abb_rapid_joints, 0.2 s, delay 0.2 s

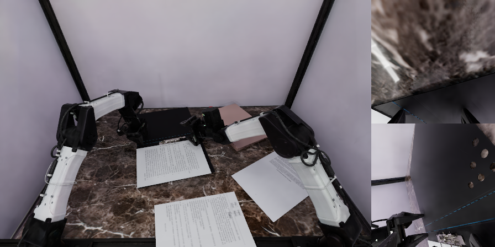R joints 40 138 92 20 -13 83, 489 16 53, 56 71 -44, -26 -35 -90, 77. L joints -16 144 129 -70 15 -95, 473 223 16, -2 -26 -97, 98 -18 3, 59. Camera -185 2 657, 77 1 -64, 0 -100 -2
T_ROB_R: MoveAbsJ [39.7,137.7,91.8,19.6,-13.4,82.5], vmax, fine, tool0;
T_ROB_R: g_MoveTo 77.2;
T_ROB_L: MoveAbsJ [-16.1,144.1,129.0,-69.7,14.6,-95.2], vmax, fine, tool0;
T_ROB_L: g_MoveTo 58.6;

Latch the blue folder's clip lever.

T_ROB_R: MoveAbsJ [41.2,139.7,95.3,17.3,-12.3,83.7], vmax, fine, tool0;
T_ROB_R: g_MoveTo 78.0;
T_ROB_L: MoveAbsJ [-16.4,146.2,127.7,-71.7,14.2,-96.0], vmax, fine, tool0;
